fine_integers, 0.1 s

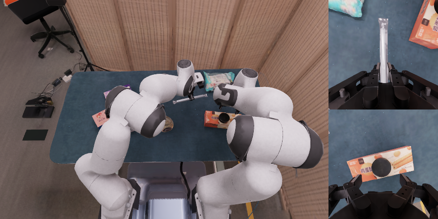R 452 -344 154, 0 0 -100, -30 -95 0, 82. L 569 -131 106, 6 -20 -98, -95 -30 0, 15. Camera -124 -10 1124, 50 4 -86, 6 -100 -1
45211,-34419,15445,-31039,4723,64,8188,56919,-13079,10565,24241,-17749,2516,1460

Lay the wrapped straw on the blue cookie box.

45211,-34419,15445,-31028,4721,56,8178,56636,-11989,10570,24242,-17752,2537,0
